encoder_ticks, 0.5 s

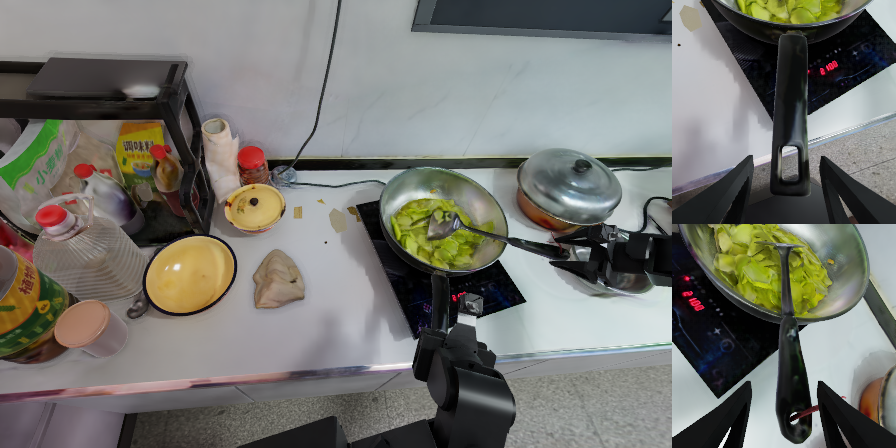R joints -63 45 42 -34 8 69 -15, 590 -441 201, 52 48 -71, 84 -44 31, 50. L joints 43 7 -71 90 12 57 -85, 430 -140 200, 56 -20 -80, -32 -95 2, 51. Camera 312 88 736, 56 -11 -82, -8 -99 8
1335,2563,2522,1658,2141,2833,1877,50,2532,2132,1243,3067,2189,2695,1077,51

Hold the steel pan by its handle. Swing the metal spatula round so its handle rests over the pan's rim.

1433,2648,2382,1469,1941,2892,2109,52,2779,2082,1002,3210,2344,2979,1033,52
